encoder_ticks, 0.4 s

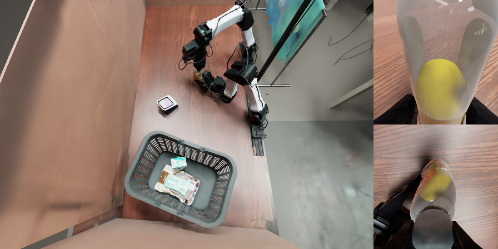R joints 29 119 110 -84 0 36, 348 -56 158, 0 -1 -100, -13 -99 1, 30. L joints -39 128 31 83 4 1, 340 -46 51, 71 -66 -23, -68 -73 1, 39. Camera 411 651 1072, 1 -35 -94, -100 0 -1
2376,3400,3302,1097,2047,2458,30,1610,3504,2406,2991,2093,2059,39

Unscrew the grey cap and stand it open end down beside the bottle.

2376,3409,3345,1065,2043,2231,19,1611,3503,2405,2992,2089,2057,31
